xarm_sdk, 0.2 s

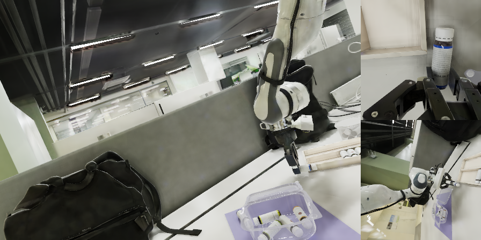R 636 -98 33, 2 0 -100, -51 86 -1, 22. Camera 51 592 415, 88 -47 -6, -46 -81 -37
arm.set_servo_cartesian([636.0, -98.0, 33.1, -179.4, 0.7, -149.6])
arm.set_gripper_position(225)

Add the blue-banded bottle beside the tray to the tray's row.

arm.set_servo_cartesian([624.3, -95.5, 75.5, -176.0, -2.2, -161.6])
arm.set_gripper_position(1)
